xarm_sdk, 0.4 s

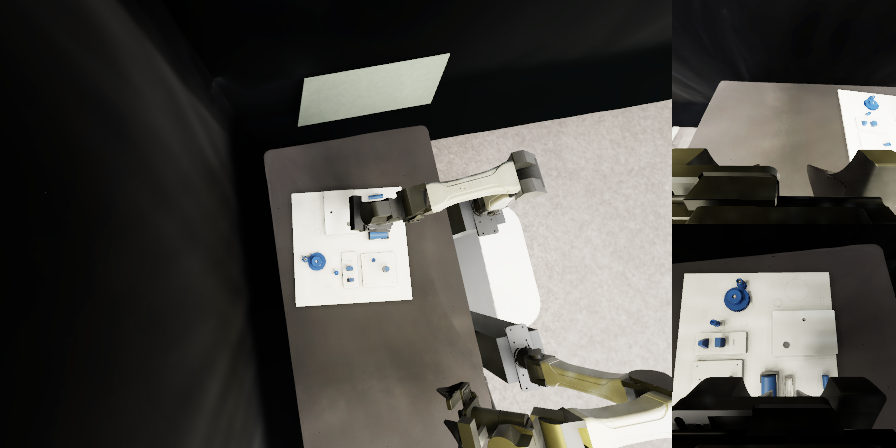R 381 -262 97, 43 -9 -90, -16 -99 2, 36. L 332 244 223, 74 -2 -67, -1 -100 2, 73. Camera 520 -124 1058, -2 -16 -99, -98 20 -1
right.set_servo_cartesian([381.4, -262.5, 96.9, 179.0, -26.2, -9.0])
right.set_gripper_position(410)
left.set_servo_cartesian([332.1, 243.6, 223.3, 178.2, -47.8, 0.9])
left.set_gripper_position(836)

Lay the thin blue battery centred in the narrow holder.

right.set_servo_cartesian([355.9, -316.1, 90.6, 178.6, -26.8, -5.2])
right.set_gripper_position(340)
left.set_servo_cartesian([332.1, 243.6, 223.0, 178.2, -47.7, 0.9])
